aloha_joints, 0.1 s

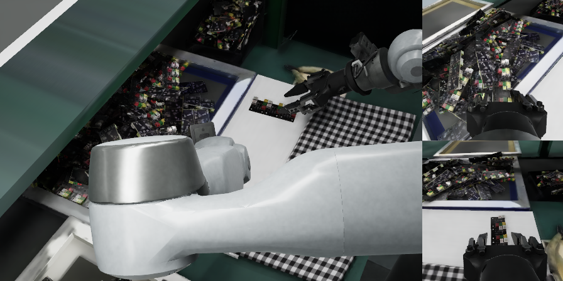R joints 82 -64 -151 120 28 -33 9, 382 -245 42, 73 11 -67, 12 -99 -2, 54. L joints -21 -63 105 -93 -94 -1 -29, 514 5 36, 56 -42 -72, -68 -73 -10, 39. Camera 149 550 889, 30 -56 -77, -88 -47 0
[-0.364, -1.106, 1.827, -1.623, -1.635, -0.021, -0.500, 0.44, 1.432, -1.123, -2.628, 2.098, 0.481, -0.570, 0.159, 0.60]

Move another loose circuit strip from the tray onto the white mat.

[-0.412, -1.061, 1.808, -1.745, -1.687, -0.006, -0.581, 0.00, 1.432, -1.123, -2.628, 2.098, 0.481, -0.570, 0.159, 0.60]
